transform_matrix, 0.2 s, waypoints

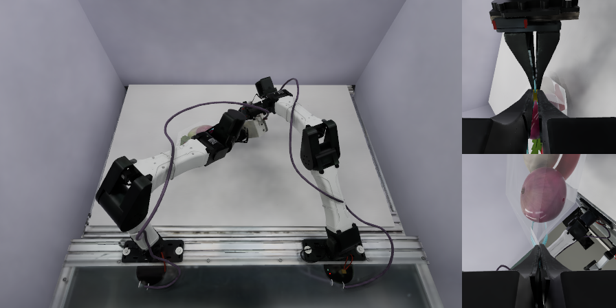R 431 50 147, -18 92 -34, -58 -38 -72, 2. L 400 48 173, 81 -25 -53, -59 -37 -72, 6. Camera -117 43 856, 50 0 -86, -1 -100 0
right matrix: 0.796 -0.579 -0.175 0.431 -0.073 -0.379 0.923 0.050 -0.601 -0.722 -0.344 0.147; gripper: 0.002
left matrix: 0.013 -0.587 0.809 0.400 -0.895 -0.368 -0.253 0.048 0.447 -0.721 -0.530 0.173; gripper: 0.006

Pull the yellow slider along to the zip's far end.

right matrix: 0.798 -0.577 -0.174 0.431 -0.072 -0.378 0.923 0.050 -0.599 -0.724 -0.343 0.147; gripper: 0.000
left matrix: 0.008 -0.582 0.813 0.402 -0.897 -0.364 -0.251 0.048 0.442 -0.727 -0.525 0.172; gripper: 0.000
